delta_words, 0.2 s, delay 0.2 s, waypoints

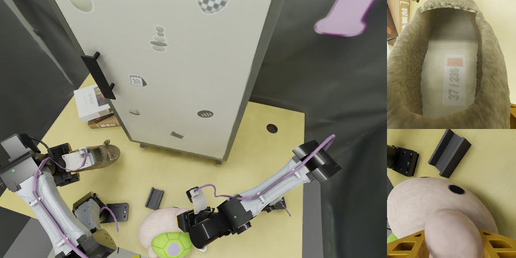R -35 781 106, -67 71 22, 73 57 39, 35. L -414 675 261, -4 89 46, 30 45 -84, 73. Camera 889, 0 86 50, 100 0 0

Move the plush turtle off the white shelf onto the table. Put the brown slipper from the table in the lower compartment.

R right 3 down 3 away 3 tipaway 2 cw 1 tipright 1 open 28 L right 0 cw 1 close 41
